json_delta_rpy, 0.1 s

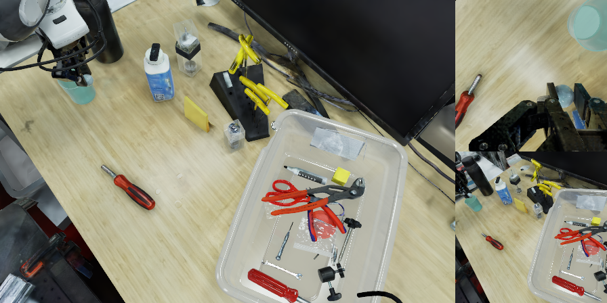R 462 298 163, -1 -1 -100, 79 61 -2, 24. Camera 309 -282 813, 33 32 -89, 69 -72 0

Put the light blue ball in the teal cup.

{"arm": {"position": {"x": -0.2, "y": 10.9, "z": -2.5}, "rotation": {"roll": 0.2, "pitch": -0.2, "yaw": -0.2}, "grip": 0.00}}
